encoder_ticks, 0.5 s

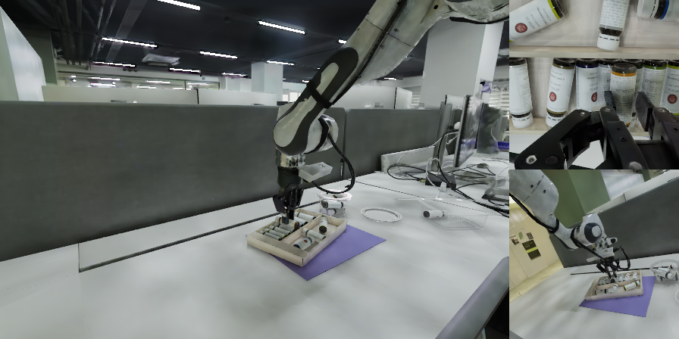R joints -1 47 3 -94 -2 142 -12, 682 19 50, 0 0 -100, -24 97 0, 22. Camera 149 525 361, 80 -57 -21, -58 -81 -1
2035,2583,2085,973,2029,3665,1907,22

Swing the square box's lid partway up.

2034,2570,2087,961,2029,3663,1908,32
